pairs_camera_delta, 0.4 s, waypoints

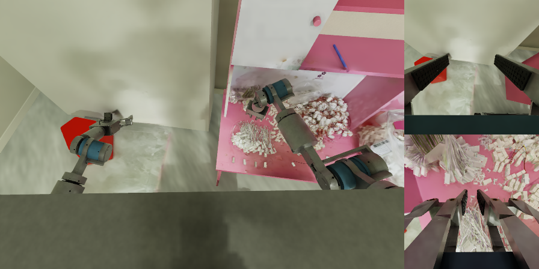R 266 -91 988, 20 8 98, 90 39 -21, 21. L -388 -84 932, -1 -33 94, 100 -3 0, 92. Base. Camera 886, -2 -46 -89

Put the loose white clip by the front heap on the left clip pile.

R: position x=+4 y=+10 z=+25 rotation rx=+0.5 ry=+0.1 rz=+0.6 grip=+2 | L: position x=+0 y=+0 z=+0 rotation rx=+0.1 ry=+0.0 rz=+0.0 grip=-1
